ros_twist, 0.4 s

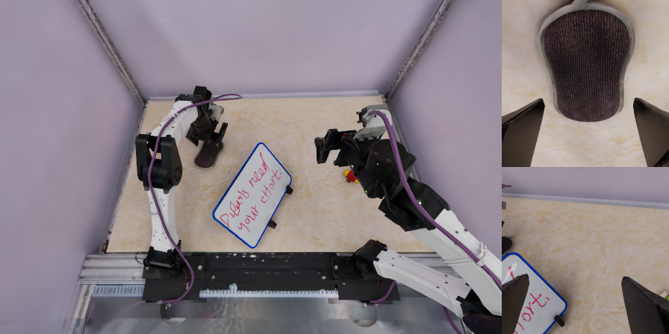R 272 -178 336, 96 21 -18, 19 -97 -12, 88. L 452 229 56, 18 -7 -98, -35 -94 0, 88. Camera -108 19 861, 49 4 -87, 0 -100 -4

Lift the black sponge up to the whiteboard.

right_twist: {linear: {x: 0.000, y: 0.000, z: 0.000}, angular: {x: 0.00, y: 0.00, z: 0.00}}
right_gripper: {position: 0.088}
left_twist: {linear: {x: 0.002, y: 0.017, z: -0.024}, angular: {x: -0.28, y: 0.11, z: -0.01}}
left_gripper: {position: 0.088}
